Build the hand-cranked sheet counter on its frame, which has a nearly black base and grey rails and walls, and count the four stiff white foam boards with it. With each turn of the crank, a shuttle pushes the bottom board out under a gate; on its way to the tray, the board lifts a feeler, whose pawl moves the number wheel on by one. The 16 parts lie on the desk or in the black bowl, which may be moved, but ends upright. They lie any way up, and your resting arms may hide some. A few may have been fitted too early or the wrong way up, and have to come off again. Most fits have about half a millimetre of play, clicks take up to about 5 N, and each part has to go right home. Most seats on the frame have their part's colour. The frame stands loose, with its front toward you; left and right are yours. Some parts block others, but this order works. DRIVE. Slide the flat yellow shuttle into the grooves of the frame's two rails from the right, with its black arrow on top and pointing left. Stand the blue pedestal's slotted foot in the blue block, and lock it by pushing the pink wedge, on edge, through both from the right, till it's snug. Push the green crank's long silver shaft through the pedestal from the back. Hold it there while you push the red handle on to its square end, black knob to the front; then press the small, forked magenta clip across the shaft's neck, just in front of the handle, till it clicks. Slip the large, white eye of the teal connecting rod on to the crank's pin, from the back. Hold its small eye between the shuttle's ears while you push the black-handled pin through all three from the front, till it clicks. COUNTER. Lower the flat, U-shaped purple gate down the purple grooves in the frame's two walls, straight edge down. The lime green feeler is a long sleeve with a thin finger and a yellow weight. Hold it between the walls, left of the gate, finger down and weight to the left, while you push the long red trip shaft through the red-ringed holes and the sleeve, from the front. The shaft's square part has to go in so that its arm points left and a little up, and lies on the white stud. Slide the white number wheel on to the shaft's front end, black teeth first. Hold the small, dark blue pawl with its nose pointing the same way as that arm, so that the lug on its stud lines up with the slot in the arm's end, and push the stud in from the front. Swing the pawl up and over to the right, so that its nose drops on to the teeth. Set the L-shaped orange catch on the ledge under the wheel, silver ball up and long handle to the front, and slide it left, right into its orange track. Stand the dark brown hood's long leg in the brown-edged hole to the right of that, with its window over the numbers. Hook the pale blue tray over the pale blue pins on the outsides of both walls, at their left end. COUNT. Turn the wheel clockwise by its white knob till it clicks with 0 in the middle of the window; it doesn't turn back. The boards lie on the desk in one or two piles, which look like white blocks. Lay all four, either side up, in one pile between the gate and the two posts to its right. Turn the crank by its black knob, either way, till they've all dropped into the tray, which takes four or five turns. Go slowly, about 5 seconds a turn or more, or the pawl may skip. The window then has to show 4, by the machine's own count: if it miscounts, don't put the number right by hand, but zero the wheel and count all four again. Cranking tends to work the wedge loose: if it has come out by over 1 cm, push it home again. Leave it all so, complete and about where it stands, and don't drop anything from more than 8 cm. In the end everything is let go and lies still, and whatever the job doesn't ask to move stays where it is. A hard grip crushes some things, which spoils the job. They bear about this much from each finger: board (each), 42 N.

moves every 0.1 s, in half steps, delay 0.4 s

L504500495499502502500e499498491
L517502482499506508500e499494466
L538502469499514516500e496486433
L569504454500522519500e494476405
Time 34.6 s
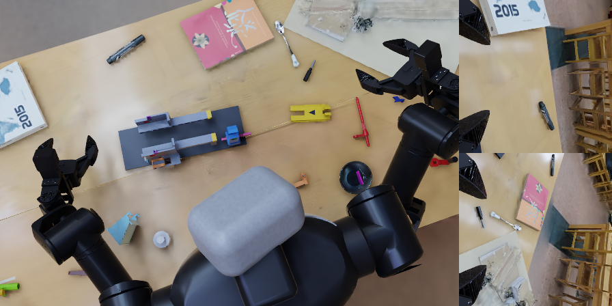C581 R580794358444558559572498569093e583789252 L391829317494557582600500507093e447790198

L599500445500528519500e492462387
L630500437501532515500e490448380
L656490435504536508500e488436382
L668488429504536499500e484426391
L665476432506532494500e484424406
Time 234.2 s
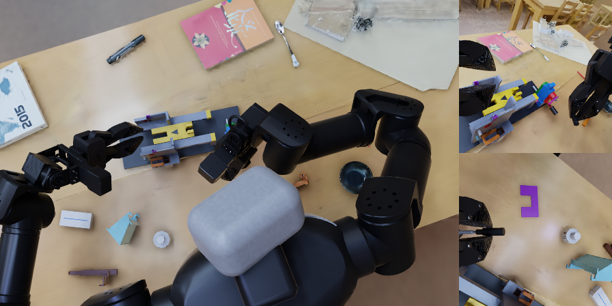C581 R490815286474592471425500567012e586763303 L447797309570558542494563422018e392754198

L573524436471466461500e513484443
L561526434467466466500e513480450
L549526437468468470500e511478455
L542524440470472477500e509478461
L532526443470474481500e507480468
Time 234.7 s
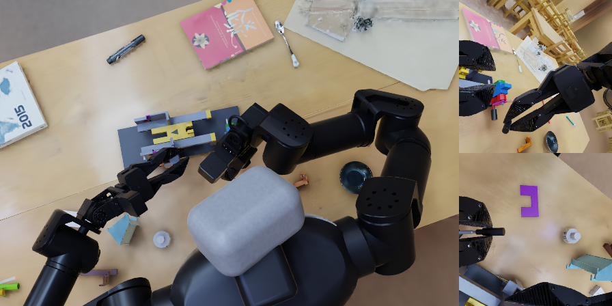C581 R490815286474592471425500567012e586763303 L472801297575533557544540419018e396753183

L526520450475480485500e505480474
L521516458482486492500e504486482
L513508475489492496500e502492488
L508504488495498496500e501496496
L501502498
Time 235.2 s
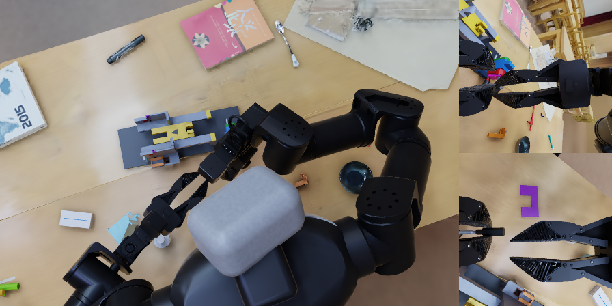C581 R490815286474592471425500567012e586763303 L482807283564534569571507430018e398748173

hold
hold
hold
L500500500e500498500
L501504498e501500498
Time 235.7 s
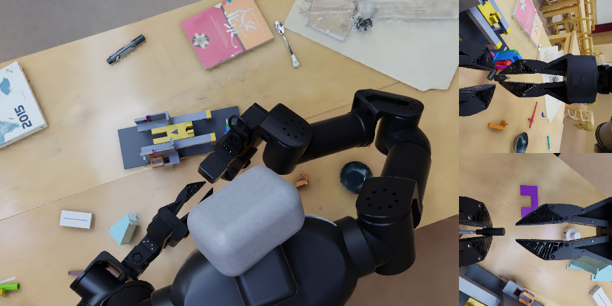C581 R490815286474592471425500567012e586763303 L484809279562536570575500433018e399746171

L501506498e503502497
L501504498e503502499
hold
hold
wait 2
L506502506499500504507
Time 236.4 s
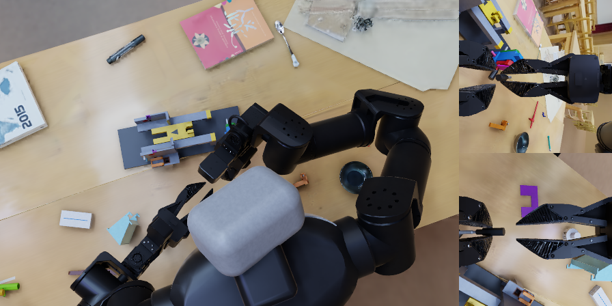C581 R490815286474592471425500567012e586763303 L484810278562536570575500433018e399747171

L511504512501502504507
L513500517502502501505
L512506515
L511506512
L509506510
L506504506
L506504508
L508506509
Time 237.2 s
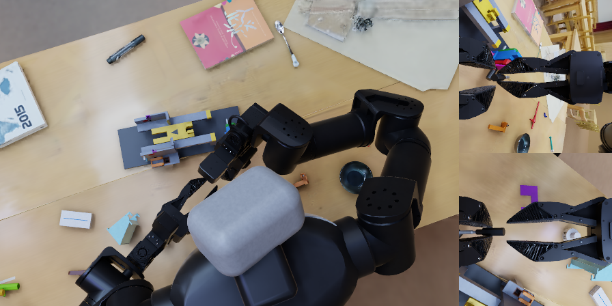C581 R490815286474592471425500567012e586763303 L486811281562538569574501433024e401751171

L506502506
L503500503500500500475
L500500500500500500475
L500500500500500500484
L500500500500500500489
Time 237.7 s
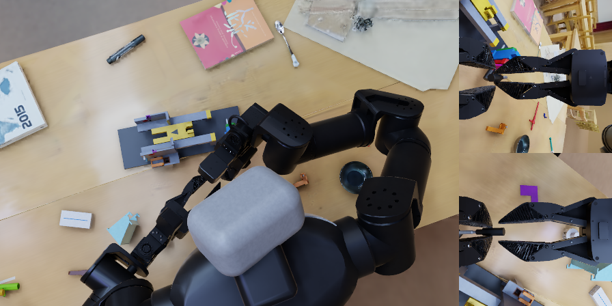C581 R490815286474592471425500567012e586763303 L488812283562537569574501433024e404755171

L500500500500500500489
L500500500500500500489
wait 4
R500500500500500500526
R500500500500500500526
R503488503500500500522
R506478506500500500509
R506476513
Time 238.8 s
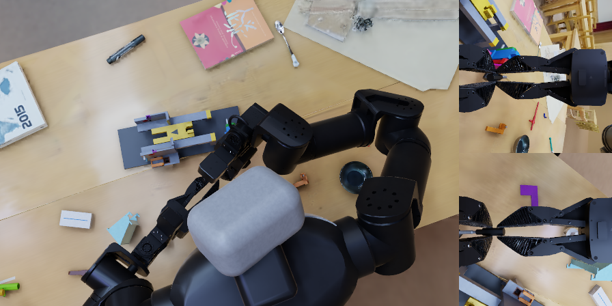C581 R490815286474592471425500567012e586763303 L488812284562537569574501433011e404756171

R503486510
R500496506
R501498504
R501498504
R501498504
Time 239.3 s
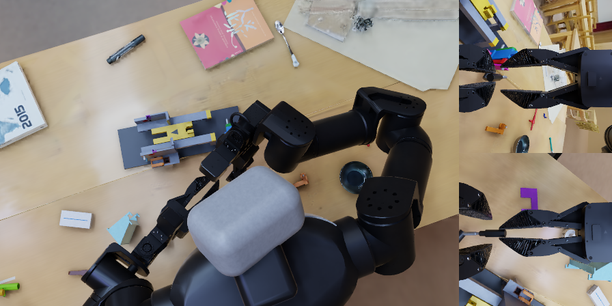C581 R491812286474592471425500566036e587762304 L488812284562537569574501433011e404756171

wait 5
R511510512499504497500e507498498
R542532544498514489500e532492492
R587560587496528480500e560482485
R638578617495540473500e587468475
R688582636495550466500e602454467
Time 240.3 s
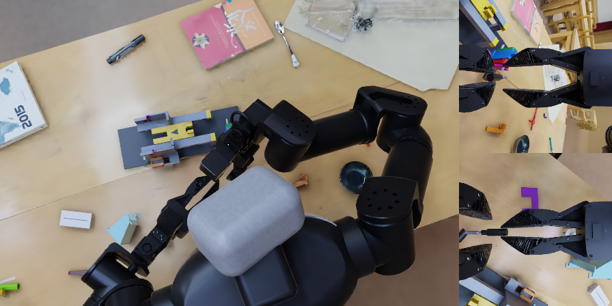C581 R491811287474592471426500567036e589761304 L488812284562537569574501433011e404756171

R730572638496554463500e605438460
R757552632498556463500e600426456
R767524617501554466500e590416455
R758494597506550470500e574414458
R724474575507542475500e557420464
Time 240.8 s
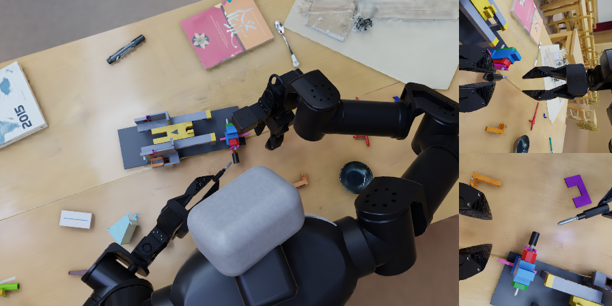C581 R525827313487595473452517586036e606753298 L488812284562537569574501433011e404756171

R672468553506530481500e536436474
R603476531506518489500e520462484
R541492510502508494500e506486494
R507502498
hold
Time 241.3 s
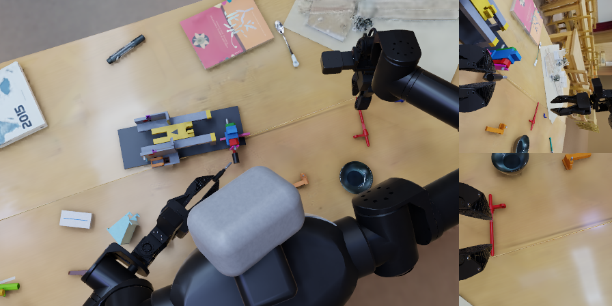C581 R586828339501598478497522598036e625733288 L488812284562537569574501433011e404756171

hold
hold
R516514497498504499500e501500498
R566542487498512495500e508494490
R636570475498526487500e513488481
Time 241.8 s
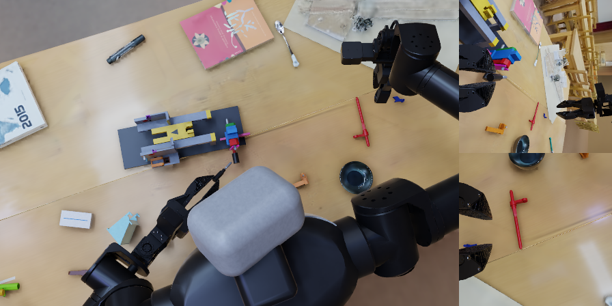C581 R596826341504598480504520598036e628728286 L488812284562537569574501433011e404756171

R699582456499536478500e517480476
R738572446503540473500e517474476
R759544443508540469500e515470480
R750514448514534467500e511470487
R708490461513524468500e507476492
R631484475507514479500e503486499
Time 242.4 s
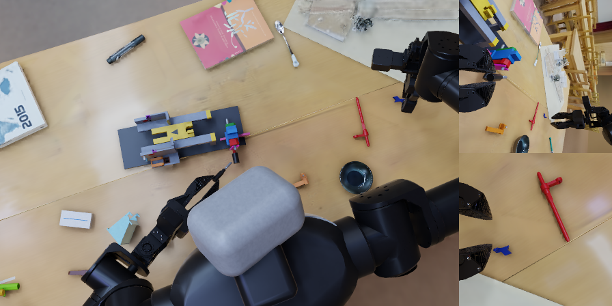C581 R619838338507598479520519596036e630727284 L488812284562537569574501433011e404756171

R553492488501506490500e500494500
R512498496
R501502498
hold
hold
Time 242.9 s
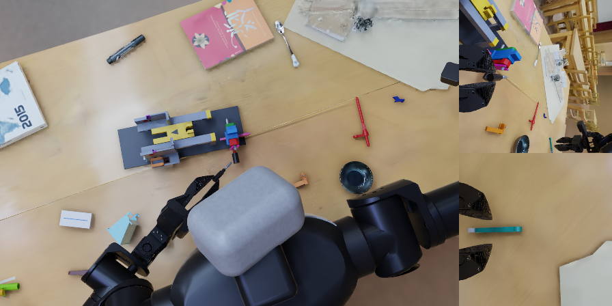C581 R673842328526595485548500588036e632721281 L488812284562537569574501433011e404756171

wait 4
R498506499501500503489
R499510497501500504489
R500512494499500502492
R500512494
R499512496499500502500
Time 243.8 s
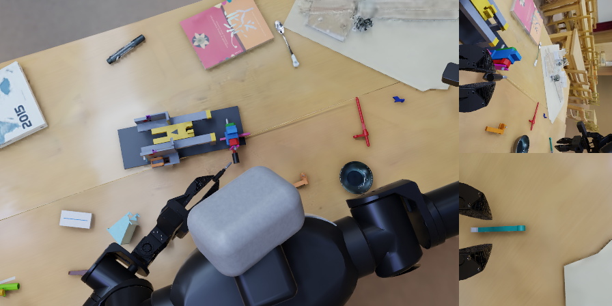C581 R673842328527595485548500588035e632721281 L488812284562537569574501433011e404756171

R501510496
R501508496497500501500
R498508495
R498508499501500503500
R497508501
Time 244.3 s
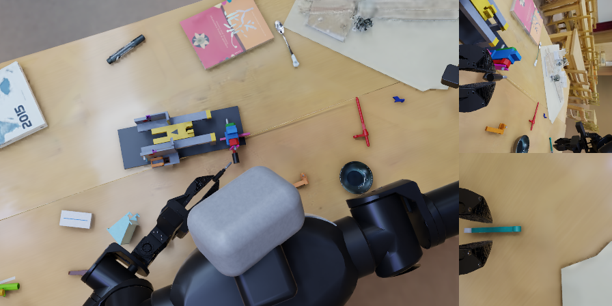C581 R673845328525596486548501588026e632723281 L488812284562537569574501433011e404756171

R501510496499500502500
R499508496
R501506496
R501508496
R501510496
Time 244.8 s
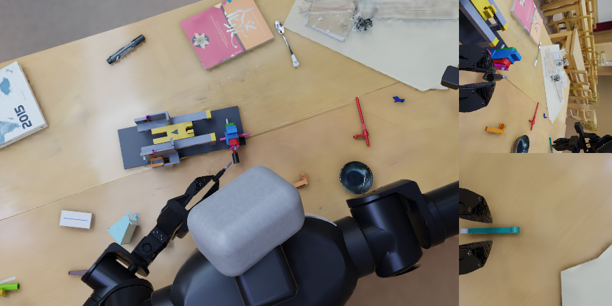C581 R673847327524596486547502588026e632725280 L488812284562537569574501433011e404756171

R501506498
R501502498500500500474
R498500499499500502474
R498500499497500501483
R500500500498500499493
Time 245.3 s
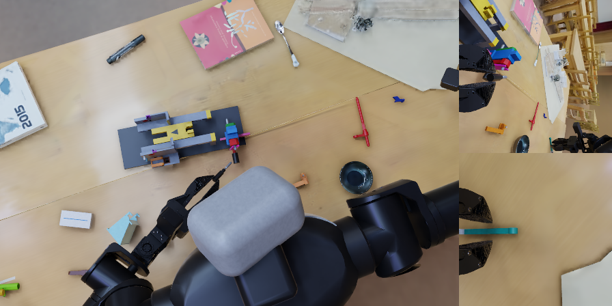C581 R673849326523596485547502588026e631727280 L488812284562537569574501433011e404756171

R497500501502500501493
R497500501500500500493
hold
hold
hold
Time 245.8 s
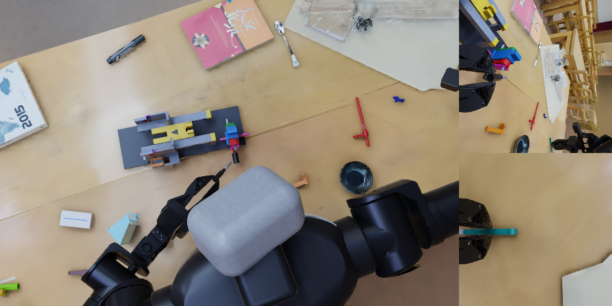C581 R673849326523596485547502588008e631727280 L488812284562537569574501433011e404756171

hold
R485490512501498503493e502492501
R445462543499492508493e501478504
R398418581499482515493e501460509
R362372613502472518493e501444509
R348332617501466515493e500434506
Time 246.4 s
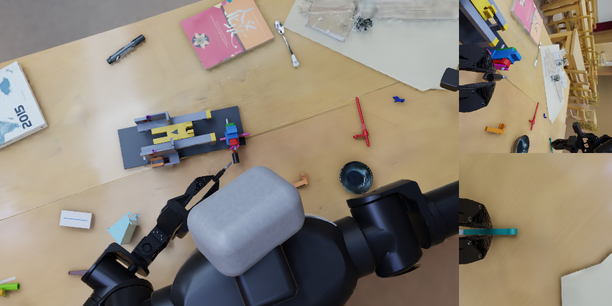C581 R672849326523596484547503588008e631726281 L488812284562537569574501433011e404756171

R347304606504462508493e498428506
R363298580506462500493e496426499
R384314549508466496493e496434492
R414348528508472494493e497450490
R451404513506482494493e498468493
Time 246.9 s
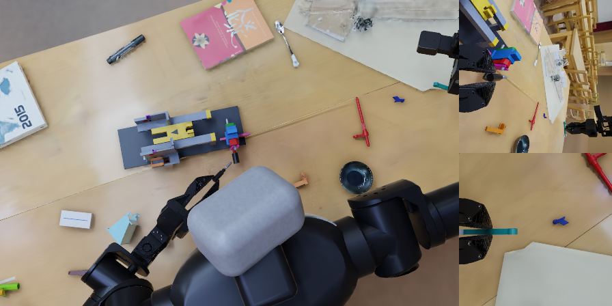C581 R642820347514598486527510596008e631715282 L488812284562537569574501433011e404756171

R481462506503494497493e499488497
R497492501
hold
hold
hold
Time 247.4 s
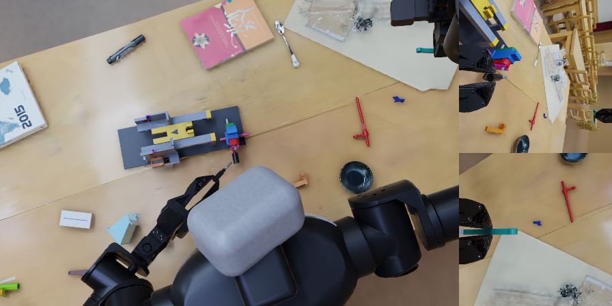C581 R620784356520598494504505600008e631702281 L488812284562537569574501433011e404756171

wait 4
R496506499e500504500
R479528499501498504493e502522505
R454560499498496512493e503548510
R429588497497494520493e501574515
R405606493496492524493e497594516
R377616489497492528493e488610517
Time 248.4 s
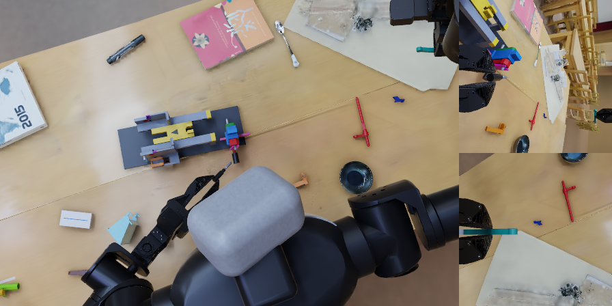C581 R619784356520598494504505600008e630704281 L488812284562537569574501433011e404756171

R346618485498490531493e478622516
R328620471497490535493e465630509
R303610464498490537493e451634507
R290594458497490539493e436632501
R275572453497490539493e422626499
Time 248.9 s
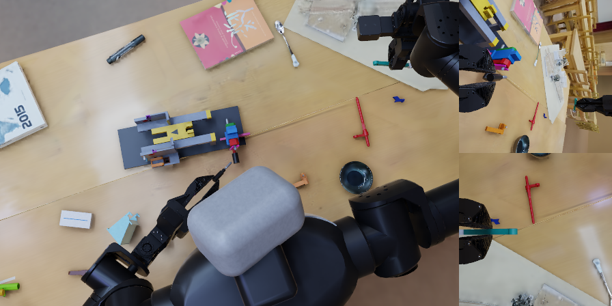C581 R596809355501600493497507600008e628725285 L488812284562537569574501433011e404756171

R273550447497492539493e413616494
R273524446499492540493e407602487
R290504447500494536493e406586485
R308488449502494532493e408572483
R332476453500496530493e417556484
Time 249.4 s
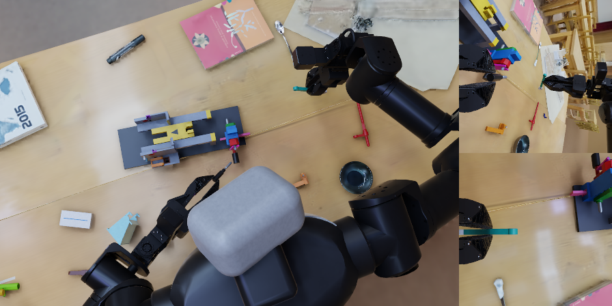C581 R544833346469595490487506599008e614758285 L488812284562537569574501433011e404756171

R363470462500496525493e429542484
R402472473500498517493e445528488
R440480484501500511493e468516493
R475490493e488506498
R492496499
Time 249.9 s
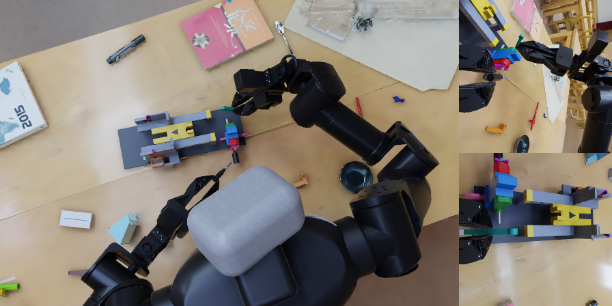C581 R499834334445583488482502598008e593777282 L488812284562537569574501433011e404756171

R496498501
R496498501
R496498501
R496498501
hold
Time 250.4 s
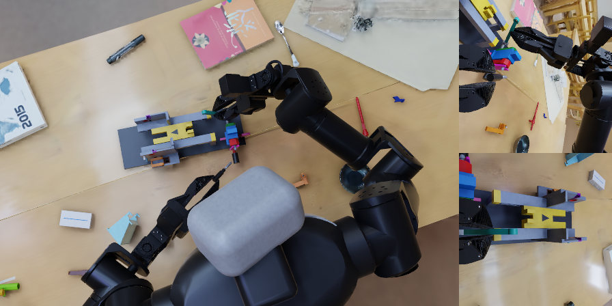C581 R486830330439578488481500598008e586781280 L488812284562537569574501433011e404756171

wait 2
R501498498
R501498496501502503493
R502498494
R505502491
R504500493
R506502494
R506502496
R506502496
